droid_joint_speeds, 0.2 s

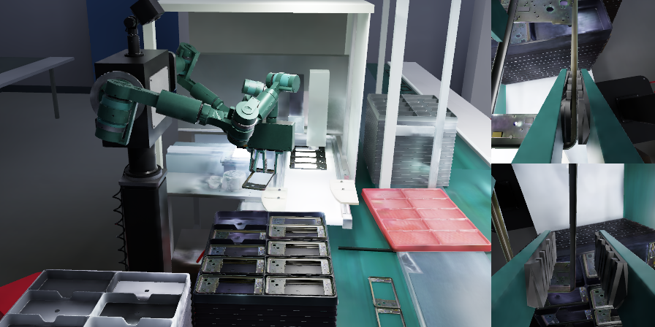R joints -17 80 37 -71 61 113 -16, 432 -133 343, 0 0 -100, 98 -18 0, 30. L joints 27 100 -47 -73 -59 87 24, 367 -74 323, -11 -63 -77, -99 17 0, 5. Camera 517 -1775 961, -10 93 -34, 99 10 0

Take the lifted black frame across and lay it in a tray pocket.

[-0.10, 0.00, -0.04, 0.06, -0.06, -0.12, -0.02, 0.62, 0.00, 0.00, 0.00, 0.00, 0.00, 0.00, 0.00, 1.00]
